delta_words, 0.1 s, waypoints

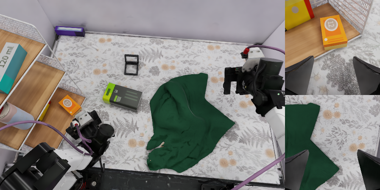R 384 652 327, 6 70 71, 99 -15 5, 92. L -261 801 221, -64 16 75, 77 6 64, 77. Camera 854, 2 92 39, 100 -2 0

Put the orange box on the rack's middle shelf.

R right 0 L left 1 up 2 away 7 tipaway 3 ccw 2 tipright 1 close 1
